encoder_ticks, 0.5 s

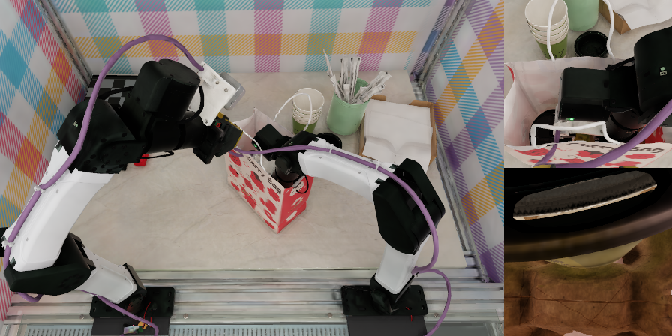R joints 43 102 75 -52 0 0, 266 -55 88, 13 12 -98, 69 -72 0, 4. L joints -53 84 123 -78 -5 -3, 216 48 438, 53 -57 -63, -73 -68 0, 25. Camera -171 2 949, 51 1 -86, 0 -100 -1
2540,3209,2902,1453,2048,2044,4,1448,3006,3446,1166,1997,2010,25

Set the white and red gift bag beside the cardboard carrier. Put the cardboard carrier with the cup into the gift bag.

2538,3232,2890,1522,2047,2042,4,1448,3006,3446,1166,1997,2010,26
